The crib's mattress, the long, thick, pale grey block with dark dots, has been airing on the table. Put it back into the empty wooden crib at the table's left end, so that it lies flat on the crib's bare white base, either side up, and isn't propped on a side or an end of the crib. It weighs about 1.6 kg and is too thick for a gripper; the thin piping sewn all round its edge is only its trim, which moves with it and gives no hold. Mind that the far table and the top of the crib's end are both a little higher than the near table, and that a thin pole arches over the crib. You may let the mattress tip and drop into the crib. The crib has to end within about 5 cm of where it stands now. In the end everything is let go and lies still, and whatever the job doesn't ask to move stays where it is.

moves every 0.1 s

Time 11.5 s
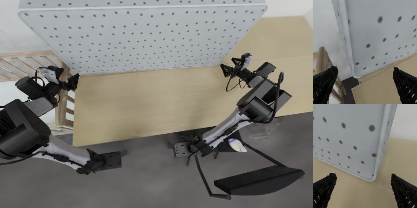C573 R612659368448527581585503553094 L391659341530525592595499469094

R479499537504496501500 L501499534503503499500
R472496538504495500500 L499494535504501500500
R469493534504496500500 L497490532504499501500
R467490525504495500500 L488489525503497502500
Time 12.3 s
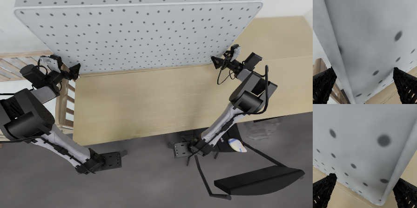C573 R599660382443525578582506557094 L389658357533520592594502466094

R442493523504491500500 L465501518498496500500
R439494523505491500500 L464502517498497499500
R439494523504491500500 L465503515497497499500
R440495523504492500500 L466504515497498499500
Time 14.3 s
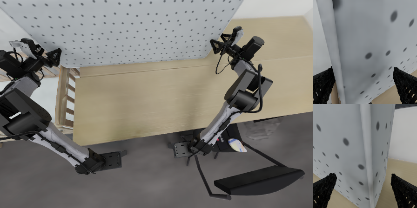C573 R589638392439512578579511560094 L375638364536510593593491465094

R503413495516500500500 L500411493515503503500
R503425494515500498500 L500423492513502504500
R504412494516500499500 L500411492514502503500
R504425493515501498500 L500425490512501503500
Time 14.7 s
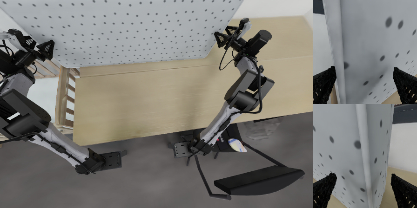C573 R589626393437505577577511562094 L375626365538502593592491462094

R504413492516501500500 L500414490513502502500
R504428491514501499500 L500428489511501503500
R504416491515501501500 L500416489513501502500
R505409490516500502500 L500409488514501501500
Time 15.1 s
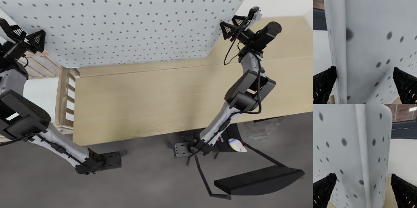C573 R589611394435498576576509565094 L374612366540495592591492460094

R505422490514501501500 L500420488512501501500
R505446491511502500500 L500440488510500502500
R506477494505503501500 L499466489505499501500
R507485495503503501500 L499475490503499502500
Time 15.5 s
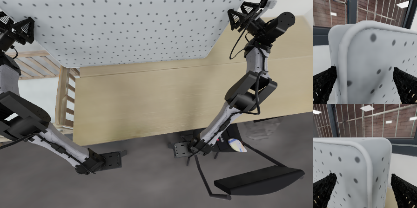C573 R589598393434492575574505567094 L374600365541489591591494458094

R507485495504503500500 L499476491504499503500
R507485495505503499500 L499476491504499503500
R506486496505503499500 L499476491504499503500
R504488497504503499500 L499478492504499503500
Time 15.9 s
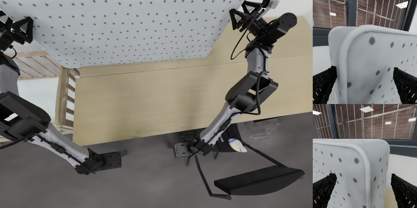C573 R590597392435490575575504566094 L374599365541488590590495458094

R501490498503502499500 L500480493503498503500
R500492499502502500500 L501485495502499502500
R500492499 L500493498
R500492499 L498501501
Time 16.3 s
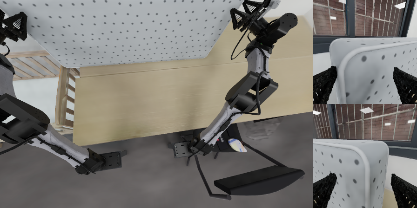C573 R590596392435490575576503565094 L375592362541486590591499458094

R500494499 L498507502
R499495499 L498508502
R499496499 L498508502
L498507502
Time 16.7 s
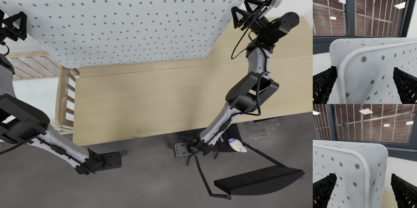C573 R591594392436489576576502565094 L375592362541486590591499458094

L498507502
R500503501 L498507502
R499504501 L498507502
R500503501 L498507502
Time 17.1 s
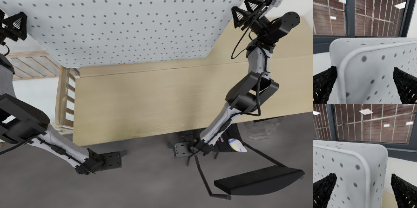C573 R590594392436489576576502565094 L375592363541486590591499458094

R500503501 L498506502
R499502500 L499506502
R500502500 L499505502
R500502500 L499505502
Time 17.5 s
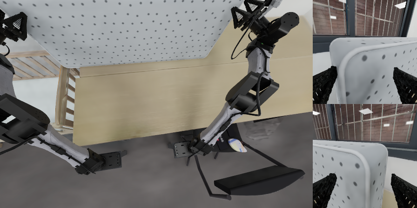C573 R591594392436489576576503564094 L375593363541487590591498458094

L499505501
L499504501
L499504501
L499504501
L499504501
L499504501
L499503501
L499503501
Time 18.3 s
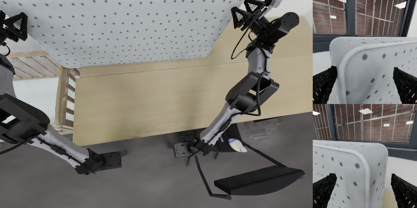C573 R591594392436489576576503564094 L375593363541487590591498458094

L499502501
L499502501
L499502501
L499502501
L499502501
L499502501
L499502501
L499502501
R486501502 L502502505
R473501504 L505503510
R462499500501495498500 L520501510500505501500
R452493497503490495500 L533499507500510503500
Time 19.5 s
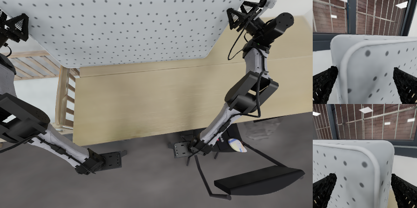C573 R585596392435490575575505566094 L374595364540487591591497459094

R455491487504487494500 L544493499501515505500
R460492477504485492500 L552491491502519507500
R463494470504485492500 L551493482501518506500
R465495464504484492500 L551494474500518506500
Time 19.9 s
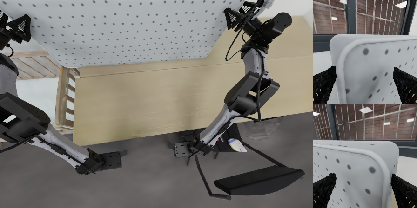C573 R583595390436490576576505564094 L375596363540486591592500460094

R468498455504484492500 L551495463498518504500
R470501449504483492500 L550496456497519504500
R472504444501483491500 L549499450495518504500
R474507442498484490500 L548500447492517504500
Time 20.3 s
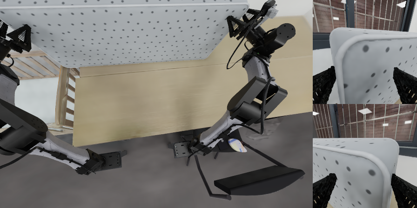C573 R585596378438490578578504563094 L377598352538487592592500462094

R472507455497484490500 L546497458493518504500
R477510458497486491500 L542499460493516504500
R481513460497489492500 L537501459494513504500
R488515458497492491500 L532502456494508505500
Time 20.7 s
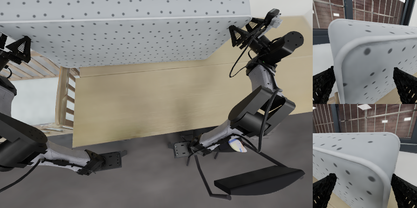C573 R586597367439495579579502561094 L378600341537492593593500463094

R493514462497494491500 L527501459494506506500
R492512474499494492500 L524498471496506505500
R495512480499496493500 L520498476497505505500
R497512483500497494500 L516497478498504505500
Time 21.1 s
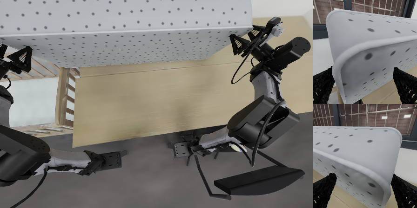C573 R587599359441500580580498559094 L379603334535498594594502465094

R500512484499498494500 L515496478498503505500
R499511486499498495500 L515494479499503505500
R500510488499498496500 L513491481500502505500
R502510490499499497500 L511488482501501505500
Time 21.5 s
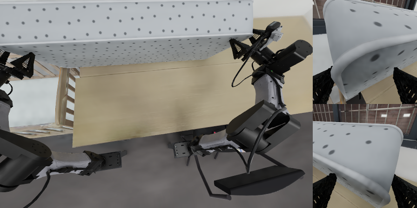C573 R588601356442503581581495558094 L379606330534502594594502466094

R504510491499500497500 L510486483501500505500
R505509492499501497500 L509485483502499506500
R505508492499502497500 L508484484502499506500
R504506495 L509483487502500506500
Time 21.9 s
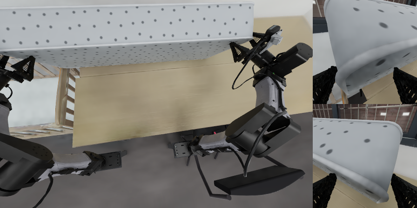C573 R589602353443505582582494557094 L379607327532504595595503468094

R502505497 L509482490502500505500
R502504499 L510482491502501504500
R502504500 L510481492503501504500
R502503500 L510480492503501504500
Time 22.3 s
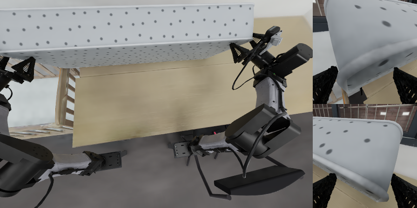C573 R589602353444506582582494557094 L379608327531505595595503468094

R502503500 L510480492503501504500
R501503500 L509482493503501504500
R501502500 L505489495502501502500
L503497498
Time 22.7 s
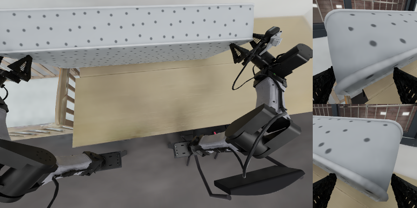C573 R589603353444506583582493556094 L380603325531504595595508469094

L502500500
L502500500
L502500500
L502500500
L502500500
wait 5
R501506487501503497500 L503506488500498503500
R502512474502506494500 L504512476500496507500
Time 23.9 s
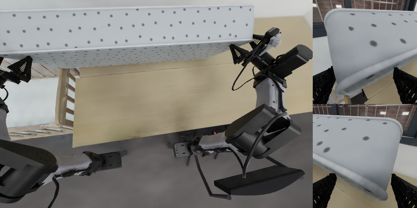C573 R590605351445507583583493555094 L381604323530504595595508469094

R503518462503509491500 L505518465500492510500
R501513458505510487500 L504519462501490512500
R501511461506510486500 L503518464501488513500
R501515465505511486500 L501519466500488515500
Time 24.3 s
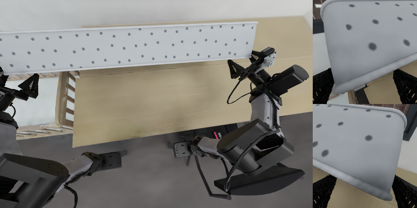C573 R591612338455509589587485546094 L383611310523506597596514477094

R502519466504511486500 L499519467500487516500
R502519469503510487500 L497519470500487516500
R502522471503510486500 L497524473499486513500
R502525473503510486500 L496527475499486510500
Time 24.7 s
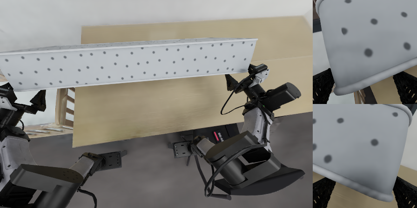C573 R592620327466513593590476536094 L385620300512509599596522486094

R501519480503508489500 L494521483499488508500
R498519487504504489500 L489522490500489506500
R496518492506501488500 L483523495501488505500
R490521497507498489500 L478527501502489504500
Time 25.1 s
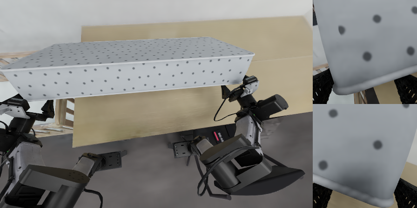C573 R593631321474516595591472530094 L385631295505511599597522493094

R485521502507495490500 L473527507502491502500
R483519508507493492500 L468525513503492501500
R481518512507491492500 L467523515504491501500
R481519513507491493500 L467524516503490501500
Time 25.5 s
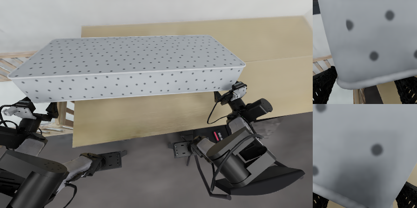C573 R589643322471516594590470533094 L380643298502512599599515496094

R481520513507492495500 L469525517503490501500
R485513511507494495500 L474518514503491502500
R484513511507494496500 L474518516503491502500
R483513513507494495500 L473518518504492503500
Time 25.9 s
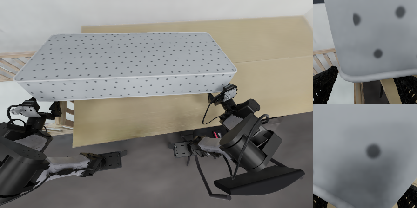C573 R585653325467516593588470537095 L375654301499512599600510500094

R484509512507494496500 L476513516504493503500
R483512509505494498500 L475515514503493503500
R483513507504494499500 L475514513502492504500
R483519504501494502500 L477519510501492503500
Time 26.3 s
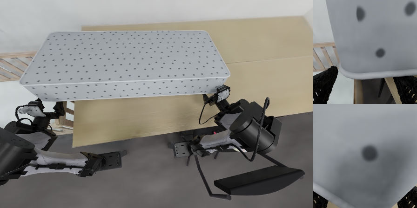C573 R583663327464518592587472539095 L373664303496514599600504503094

R483524500498495505500 L479521505500492501500
R487523496496497509500 L483519501499493501500
R489522494494499511500 L485517498498494501500
R491519492491500511500 L486512494496496503500
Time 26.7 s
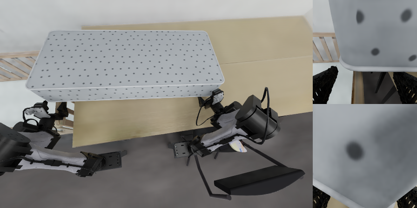C573 R580674324463523590590484541095 L372672303494519598600499506094

R494516491490502510500 L487510492494497504500
R497512488489502508500 L487508488491498504500
R498509485488500508500 L487505485489498504500
R498496482493497505500 L490501482490499503500
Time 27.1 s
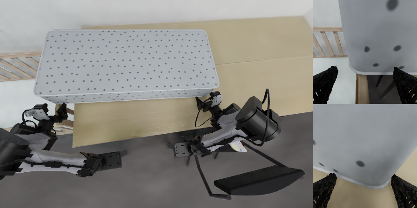C573 R580680320466533588593497537095 L370674299493525597600500507094

R499492480495496503500 L493500479490499502500
R497495476497495503500 L497504475492500501500
R494497474499494503500 L499505473494500501500
R491497481501494504500 L500504481496500501500
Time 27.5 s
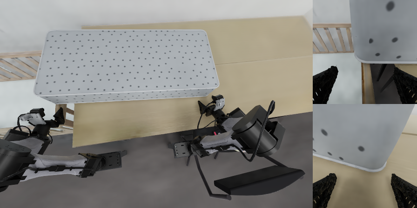C573 R583680313468538587594499535095 L369674292492530595600501508094

R491490485502494503500 L502501483497500500500
R492484488503494502500 L504497485497500500500
R495480489503495501500 L503495484497500500500
R495481490503496502500 L503496485497499500500
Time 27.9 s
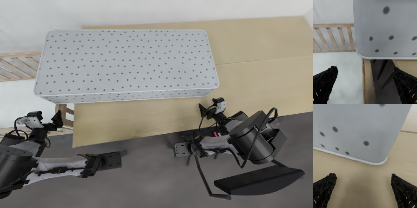C573 R583678308467540586593498536095 L369672288492531595600502508094

R493484491502496503500 L504499487496500499500
R492485492503496504500 L504501488496500498500
R494484493503496503500 L504500488497499498500
R495483494504497503500 L502499489497499499500
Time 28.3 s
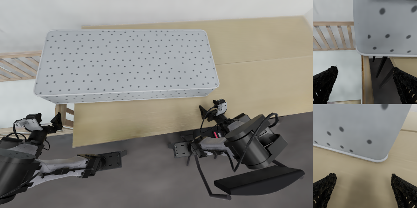C573 R583677305467542585593499537095 L370671285492533594600501509094

R496482495504497503500 L501498490
R495484498504497503500 L502499492
R495485500505497503500 L501501495
R495486502505497503500 L500501496
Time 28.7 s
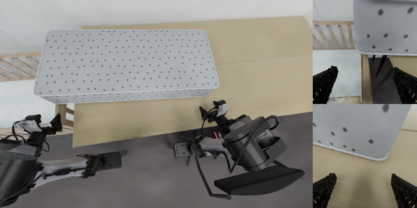C573 R582676303466542584593500538095 L370670284492534594600500509094

R496486502505498503500 L499501497
R497486503506498502500 L499500497
R498486504506498502500 L499500497
R499488503505498502500 L498500498
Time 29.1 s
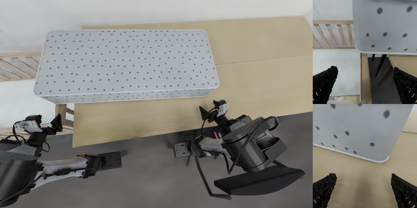C573 R582674304465540585592500538095 L371671283492534594600500508094

R499492502504499502500 L498499498
R499496501 L498500499
L497499500
L497499500
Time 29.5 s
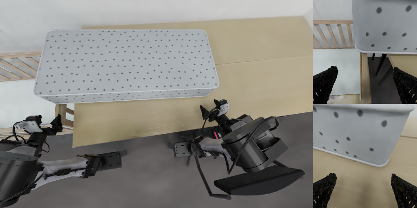C573 R582672304463537585592500539095 L371671283492535593600500508094

L497499500
L497500500
L498500500
hold
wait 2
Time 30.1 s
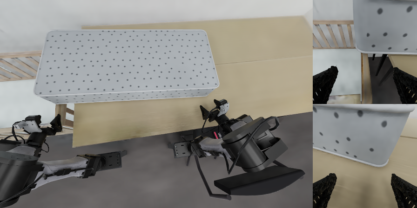C573 R582672304463537585592500539095 L370671283492535593600500509094

R513498505498500500500 L489500498496497499481
R526495510 L478499496493494498481
R539492516497499499500 L470498494491492497490
R530496512496499499500 L479501494492493496500
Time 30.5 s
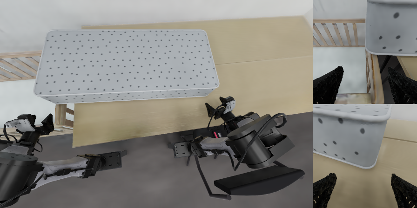C573 R591669308465537586592497539095 L363668282487539591599503513076

R526498510495499501500 L481505493491493494481
R526500509494499502500 L481508492490492492481
R535500513493499502500 L474506491490491493490
R527502509493499501500 L480508492492492493500
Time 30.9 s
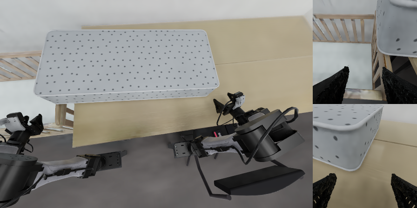C573 R601665313464537586592496540095 L354666281480546587598505520057

R524503512493499501500 L481512492491492491481
R523504515492499502500 L480516492490491489481
R531503522492498502500 L473515491488489489490
R522505516493499502500 L482518493491491489500
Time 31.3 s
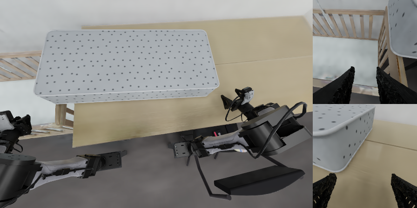C573 R612663318465539585592495540095 L346663279474553581596506527039

R507509523493498503500 L484521492491491488480
R494512531493497505500 L482522492490491487480
R494512544494496504500 L475520491489489488490
R501511537496498501500 L481519493491491490500
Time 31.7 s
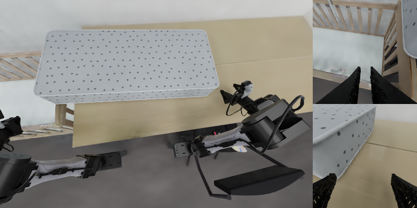C573 R610663327459539582590501544095 L338663277470561574594505534019

R506509538497499499500 L483520493491491489481
R507509541 L481522493490491488481
R505509550498499498500 L475521492489489489495
R503509541498499498500 L483521494491491490500
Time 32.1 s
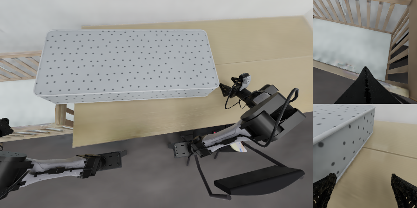C573 R609663338457539581589503546094 L330662275466567566591506541000

R504509542499500498500 L495523496494494490500
R506509544499500498500 L502525498496496490500
R505509552499499497500 L503524501498498491500
R503509542499499497500 L503522502498498493500
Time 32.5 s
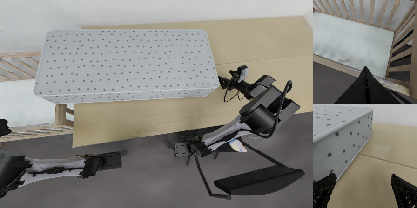C573 R609664350454538580587503549094 L329663273466570562590505544000

R503509542499500497500 L502520503499499494500
R503509543499500498500 L502519503499499494500
R503510552 L501516502499499495500
R501511542499500497500 L501510502500499497500
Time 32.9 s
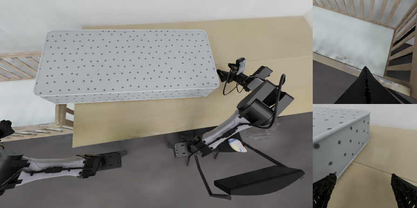C573 R608663361452537579586503551094 L329668273469573561589500545000

R500511542499500497500 L500502502
R502511545 L500498503
R503511552499500497500 L500498503
R500513542 L500498503
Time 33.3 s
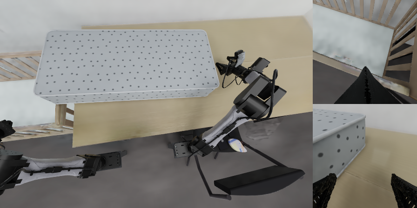C573 R609663374450536579585501553094 L329668273469573561589499546000

R497514541498500498500 L499498502
R495516542497500499500
R495517549497499499500
R493519538496500500500
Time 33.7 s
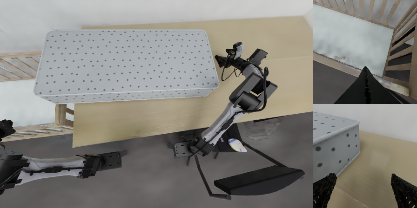C573 R608661386448534579583498556094 L330668273469573561589499546000

R484521533494498501500
R477521532494496501500
R473519539495494499500
R474521529495495500500
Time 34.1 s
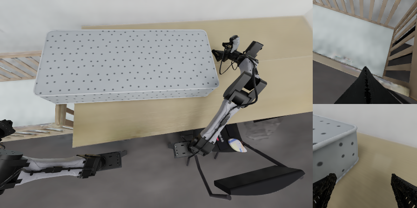C573 R603661397443533576579498561094 L329668273469573561589500546000

R469524514493498500500
R467525502493501500500
R466523500494501499500
R465503504500501496500
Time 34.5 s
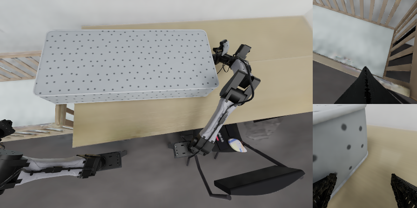C573 R595672395441538571579509561094 L329668274469573561589500546000

R460482510506498494500
R448477511507495495500
R433478511506491497500
R423480509506489498500
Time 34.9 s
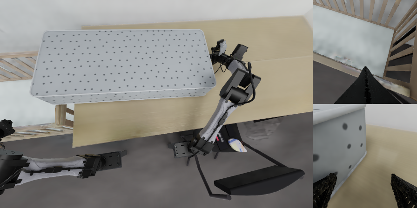C573 R590671395444540573580505559094 L329668274469573561589500546000

R431483507505489499500
R431485505504489499500
R434485504504490500500
R446486502504492500500
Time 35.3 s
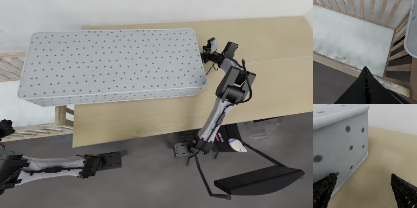C573 R576670396440540569577504564094 L329668274469573561589500546000

R441486502504492500500
R435486502504491499500
R440486502504491499500
R434486501504490499500
